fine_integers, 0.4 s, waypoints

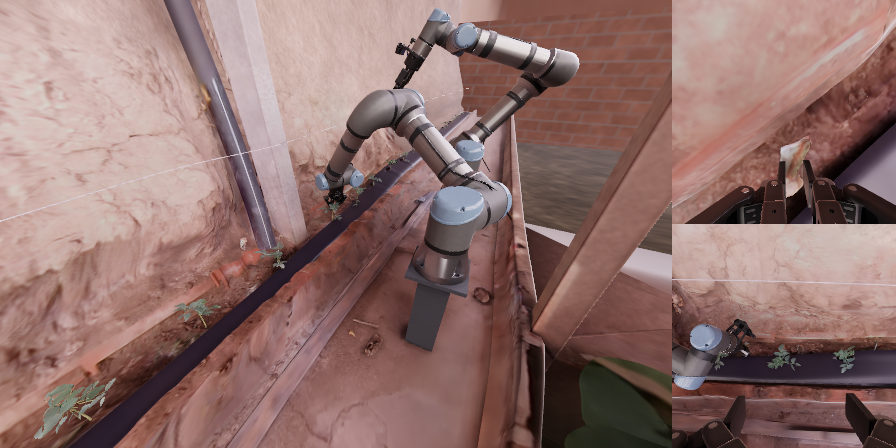R 371 -371 620, 47 -1 -88, -1 -100 1, 88. L 600 -179 43, 19 -12 -97, -67 -75 -4, 19. Camera 6 959 690, 39 -77 -50, -89 -46 0
37067,-37056,61951,30365,-132,7632,8755,60039,-17908,4301,28729,-11026,3447,1913

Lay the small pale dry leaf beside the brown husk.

37068,-37056,61953,30365,-132,7632,8760,49857,-14755,17224,29474,-8915,2751,27
